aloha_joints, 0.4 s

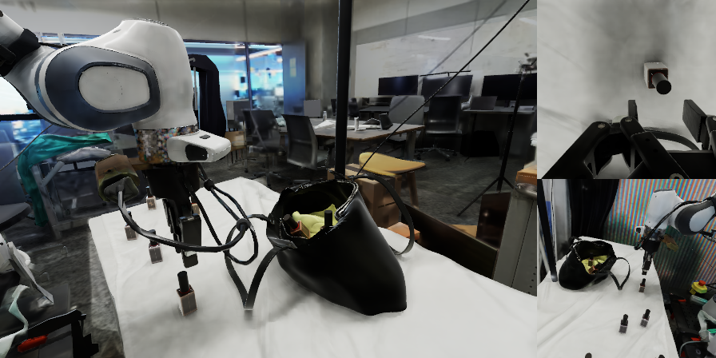R joints -127 23 118 -150 -29 134 14, 411 -51 126, -1 0 -100, 2 100 0, 47. Camera 322 -469 389, 50 80 -32, 84 -55 -5
[-2.220, 0.410, 2.065, -2.611, -0.498, 2.342, 0.244, 0.54]

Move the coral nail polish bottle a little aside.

[-2.236, 0.423, 2.079, -2.665, -0.532, 2.394, 0.269, 0.54]
